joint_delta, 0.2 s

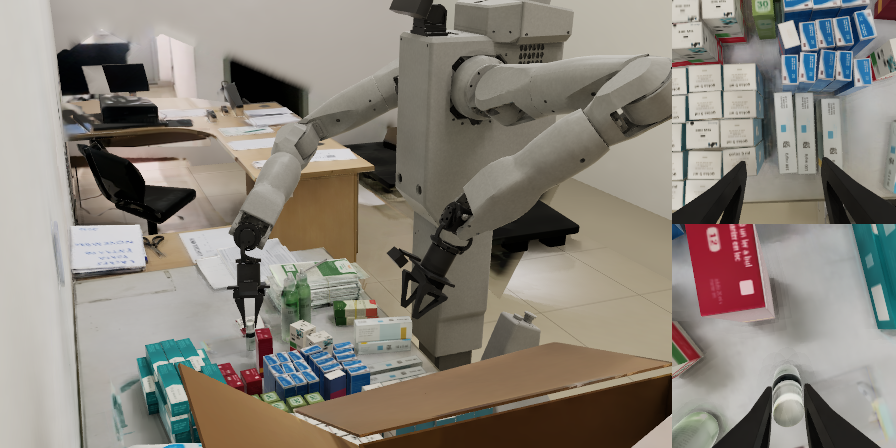R joints -61 -15 90 68 -39 -47 28, 616 137 91, 9 36 -93, 97 -24 0, 22. L joints 34 108 -76 -132 100 15 -24, 339 450 231, 49 -2 -87, -3 -100 0, 52. Camera 960 1702 925, -32 -88 -34, -94 34 0

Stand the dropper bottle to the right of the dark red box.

R503521501474499508500495 L500500500500500500500501
